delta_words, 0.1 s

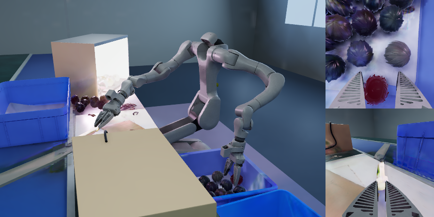R -348 633 1470, -40 40 -82, -90 2 45, 20. L 385 952 1447, -13 99 -4, -34 -1 94, 95. Camera 657, 0 34 94, 100 0 0

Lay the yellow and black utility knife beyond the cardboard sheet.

R right 1 up 1 near 2 ccw 1 tipleft 1 open 26 L right 0 tipaway 0 open 1
